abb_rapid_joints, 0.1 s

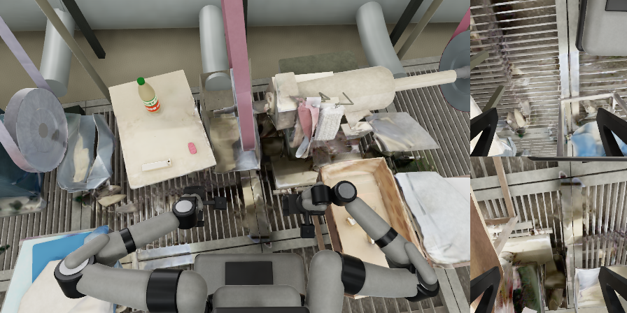R joints -4 72 -7 -142 -24 -50 -92, 305 -174 154, 1 2 -100, 0 100 2, 89. L joints -54 74 -73 -142 -6 58 -58, 307 187 157, 1 1 -100, -100 -1 -1, 89. Camera 59 33 1263, 38 1 -93, -1 -100 -2
T_ROB_R: MoveAbsJ [-4.4,72.5,-7.0,-142.5,-23.8,-50.5,-92.1], vmax, fine, tool0;
T_ROB_R: g_MoveTo 89.0;
T_ROB_L: MoveAbsJ [-54.0,74.2,-73.5,-141.9,-6.5,58.1,-57.6], vmax, fine, tool0;
T_ROB_L: g_MoveTo 89.2;

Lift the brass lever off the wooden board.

T_ROB_L: MoveAbsJ [-54.0,73.7,-72.9,-140.3,-6.6,57.0,-58.1], vmax, fine, tool0;
